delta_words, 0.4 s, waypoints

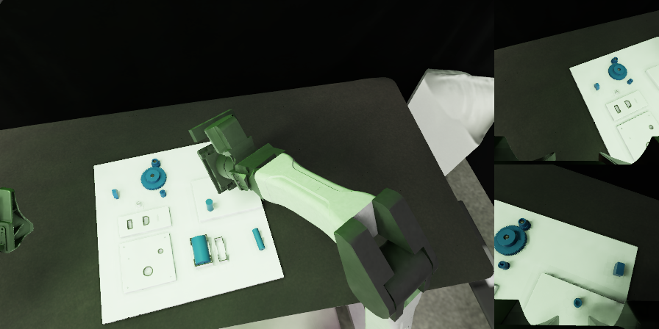R -51 749 406, -37 77 53, 83 1 56, 34. L -407 619 240, 13 72 68, 99 -2 -16, 51. Camera 827, 0 86 51, 100 0 0

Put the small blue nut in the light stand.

R left 4 down 18 away 19 ccw 4 tipright 1 open 1 L right 0 close 1
